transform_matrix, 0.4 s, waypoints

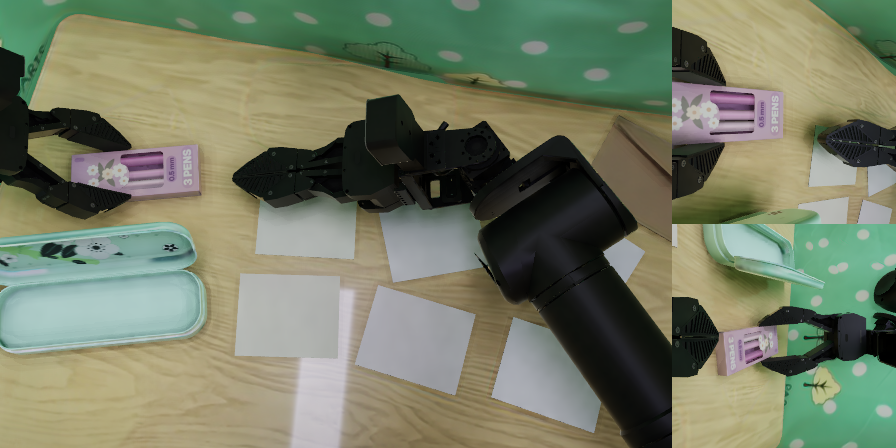R 411 130 42, -7 92 -38, 100 8 -1, 0. L 410 280 20, 13 -62 -77, -98 -21 0, 56. Camera 150 3 766, 29 4 -96, 12 -99 0
right matrix: -0.023 0.997 -0.073 0.411 0.379 0.076 0.922 0.130 0.925 -0.007 -0.379 0.042; gripper: 0.000
left matrix: 0.164 -0.978 0.131 0.410 -0.752 -0.210 -0.625 0.280 0.638 0.004 -0.770 0.020; gripper: 0.056

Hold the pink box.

right matrix: -0.012 0.999 -0.048 0.431 0.379 0.049 0.924 0.140 0.925 -0.007 -0.380 0.043
left matrix: 0.164 -0.978 0.130 0.410 -0.752 -0.210 -0.625 0.280 0.638 0.004 -0.770 0.020; gripper: 0.015
